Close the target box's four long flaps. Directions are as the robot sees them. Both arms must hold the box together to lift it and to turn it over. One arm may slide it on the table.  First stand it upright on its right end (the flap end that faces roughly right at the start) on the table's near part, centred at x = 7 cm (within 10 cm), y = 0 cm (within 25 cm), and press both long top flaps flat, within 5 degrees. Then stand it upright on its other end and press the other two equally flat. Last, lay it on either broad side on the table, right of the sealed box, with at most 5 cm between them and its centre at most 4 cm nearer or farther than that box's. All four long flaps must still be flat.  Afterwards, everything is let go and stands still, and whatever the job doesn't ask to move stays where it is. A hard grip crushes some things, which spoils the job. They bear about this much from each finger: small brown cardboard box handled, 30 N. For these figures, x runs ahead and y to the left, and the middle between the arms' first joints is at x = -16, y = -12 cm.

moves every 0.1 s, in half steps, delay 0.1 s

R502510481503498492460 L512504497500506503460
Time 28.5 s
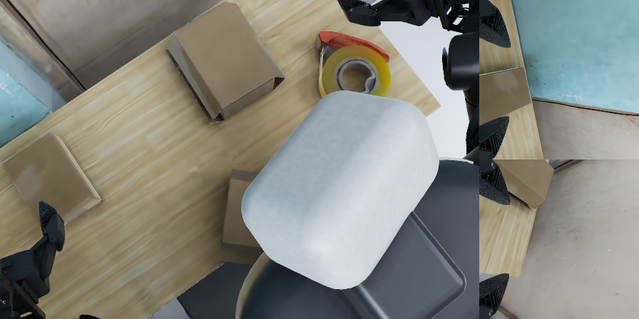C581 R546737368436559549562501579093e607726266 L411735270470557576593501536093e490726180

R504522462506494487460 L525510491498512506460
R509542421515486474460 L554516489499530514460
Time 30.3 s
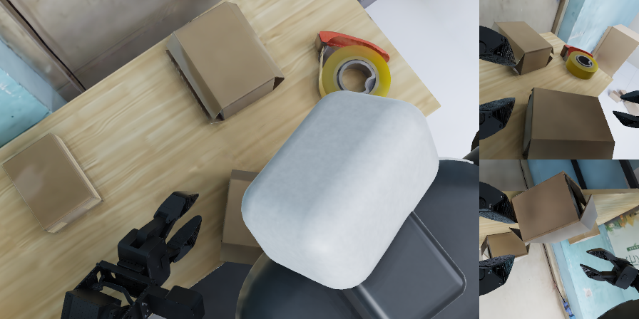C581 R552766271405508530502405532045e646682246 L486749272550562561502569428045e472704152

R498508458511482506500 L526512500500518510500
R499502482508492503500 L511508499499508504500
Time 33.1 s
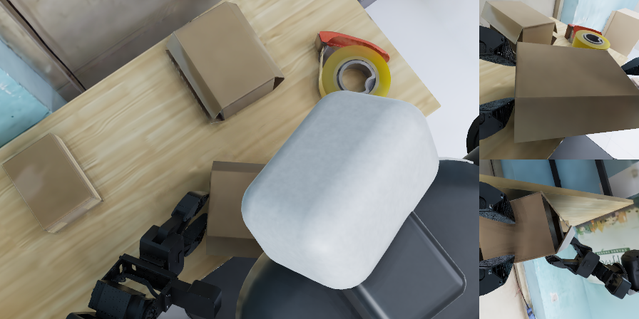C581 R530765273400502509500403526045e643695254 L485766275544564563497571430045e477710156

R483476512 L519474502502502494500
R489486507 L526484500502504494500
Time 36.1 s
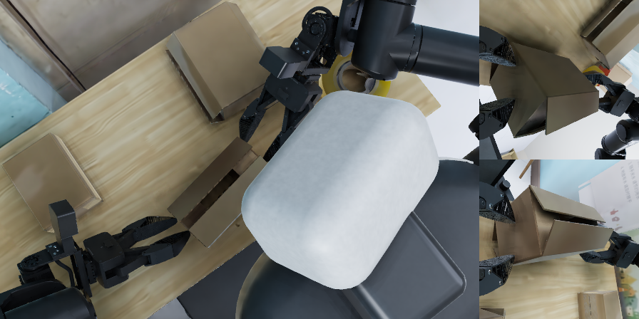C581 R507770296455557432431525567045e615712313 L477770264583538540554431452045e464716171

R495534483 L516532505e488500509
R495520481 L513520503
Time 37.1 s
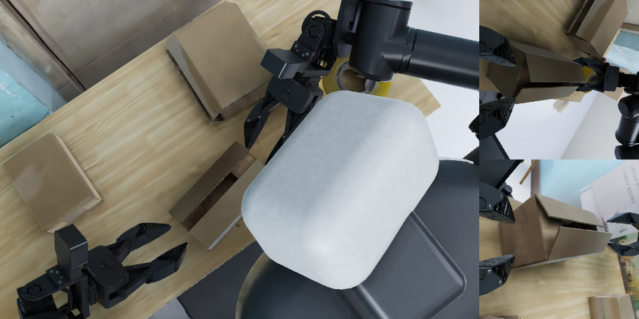C581 R510775296456555429430528565045e615713312 L476756260571551548568463437045e468705155

R505500494495500496500 L561464545530504539500
R505502494 L568496559524502531500
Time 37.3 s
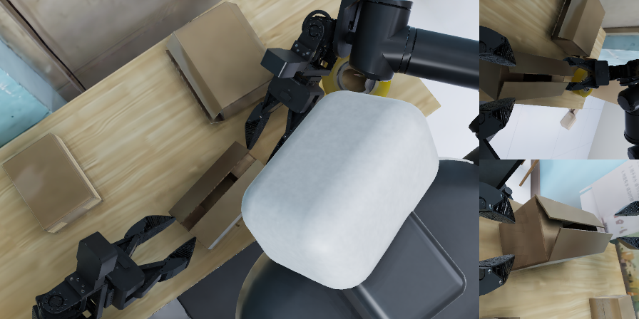C581 R510775296457555429430530565045e615713313 L480750264562557554573483434045e473703151

R502502497497500498500 L554524538513502516486
R500502497 L534540514507502508486
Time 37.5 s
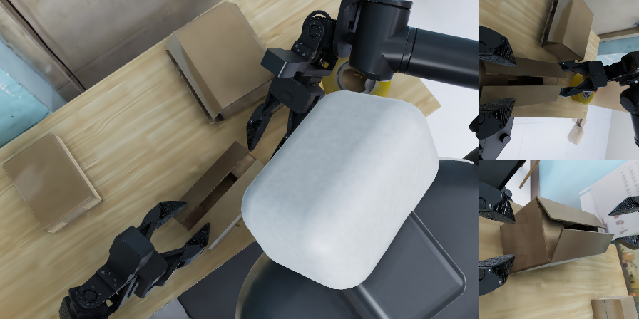C581 R511775295458555428431531565045e615713313 L485751269556559558574496433044e475703150

R500500497497500498500 L509542502502500504484
L504530498500500500491
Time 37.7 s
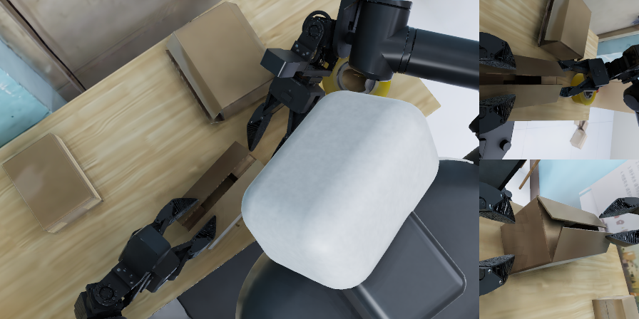C581 R511775295458555428431533565045e614713313 L488756270555559559574500432032e476703150

L498516499500498500495
L500506500
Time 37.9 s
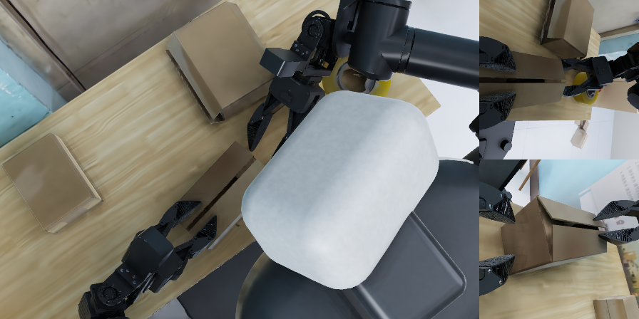C581 R511775295458555428431533565045e614713313 L488757270555559559574500432028e476703150

hold
hold
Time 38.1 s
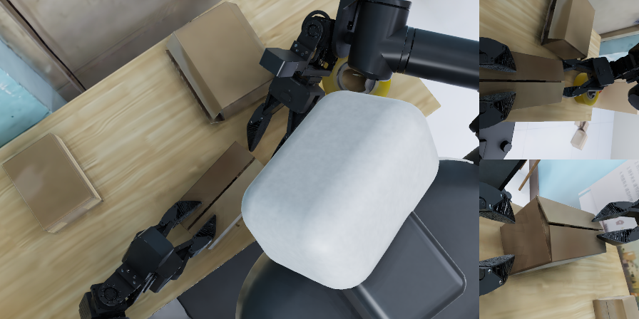C581 R511775295458555427431533565045e614713313 L488758271554559560574500433028e476703150

hold
hold
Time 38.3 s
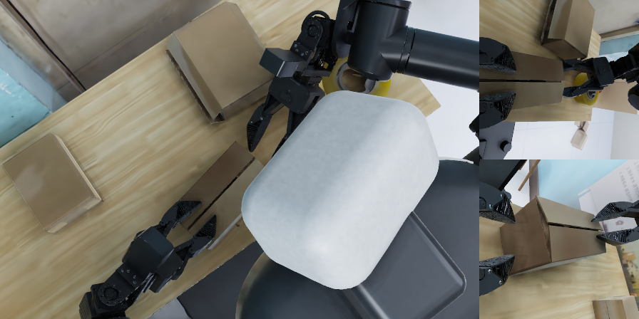C581 R511775295458554427431533564045e614713313 L488758270554559560574500433028e476703150

L501504498
L500506500
L500508500
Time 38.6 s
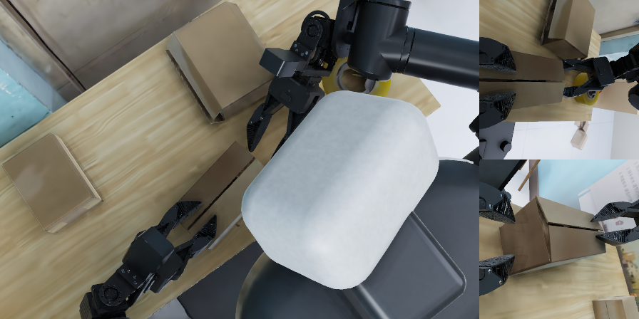C581 R511775295458554427431533564045e614713313 L488758270554559560574500433028e476703150

L500508500
L499506502
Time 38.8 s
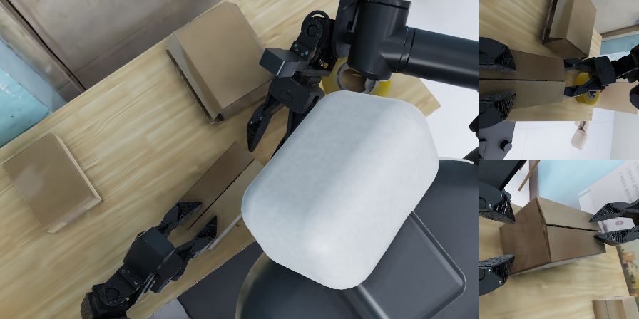C581 R511775295458554427431533564045e614713313 L488759270554559560574499433028e476703150

L499506502
L499506502
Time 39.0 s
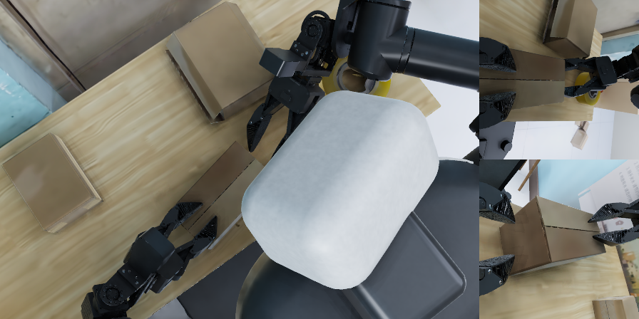C581 R511775295458554427431533564045e614713313 L488760270554559559574499433028e476703150

L499508502
L497510500
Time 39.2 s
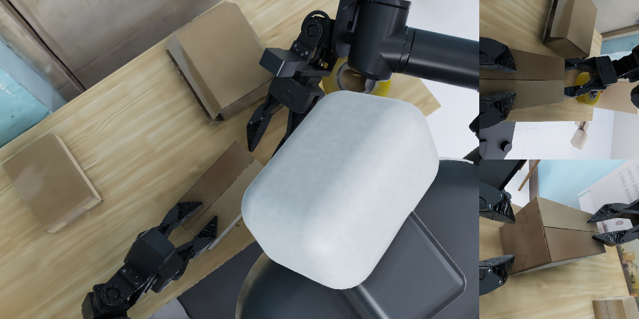C581 R511775295458554427431533564045e614713313 L488760270555559560574500433028e476703150

L500500500
L500500500500500500500
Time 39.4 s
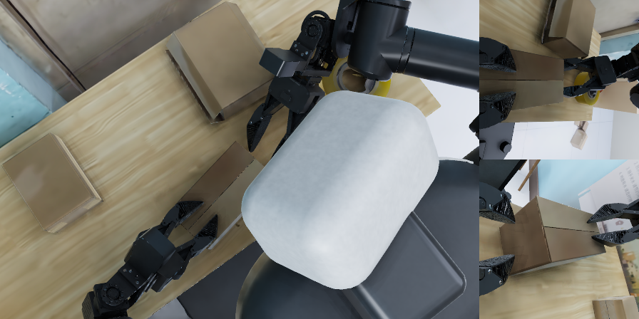C581 R511775295458554427431533564045e614713313 L488760271555558560574500432028e476704151

hold
hold
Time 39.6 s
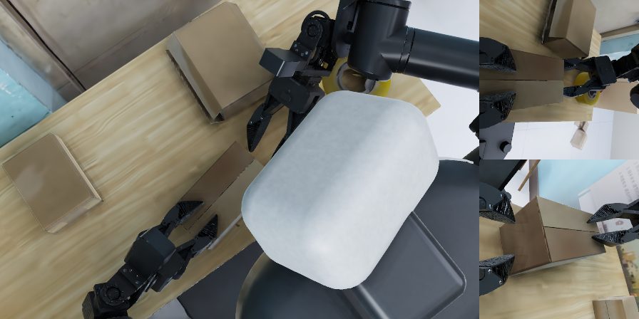C581 R511775295458554427431533564045e614713313 L488760271555558560574500432028e476704151

hold
hold
